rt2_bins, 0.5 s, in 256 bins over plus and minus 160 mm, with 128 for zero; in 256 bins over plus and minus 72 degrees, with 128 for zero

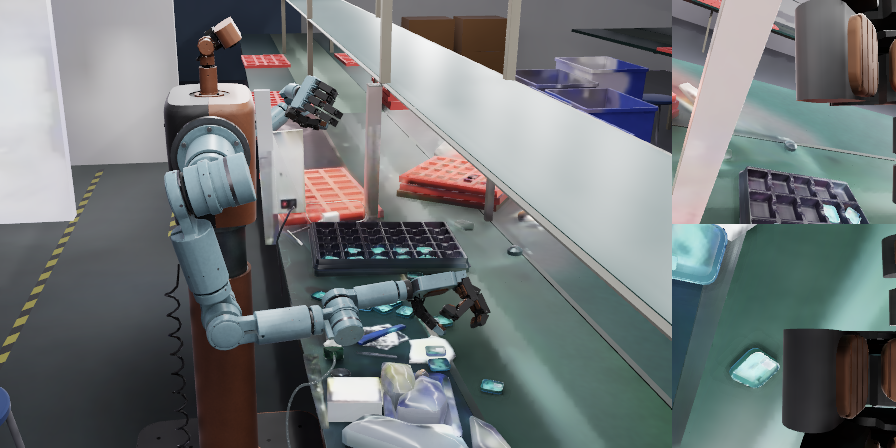R 510 -331 72, 19 -43 -88, -93 22 -31, 58, tips -73 -69 112, -85 -135 118, -64 -152 116, -14 -81 62, 5 -92 53. L 344 493 348, 78 0 -63, 34 -84 42, 59, tips -74 72 109, -83 142 115, -60 153 113, -12 83 61, 8 92 53. Camera 40 -1768 853, 13 93 -34, 99 -14 0

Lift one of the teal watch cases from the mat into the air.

0 116 118 111 128 134 124 150 128 128 128 128 128 128 128 128 128 128 128 128 128 128 128 128 128 128 128 128 128 150 128 128 128 128 128 128 128 128 128 128 128 128 128 128 128
